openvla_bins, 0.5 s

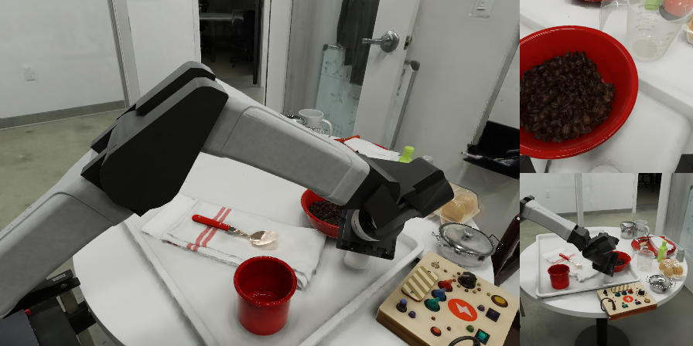R 182 140 587, 18 20 96, 96 17 -22, 37. Camera 449, 4 -86 -50

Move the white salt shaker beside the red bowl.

128 129 129 129 128 128 92
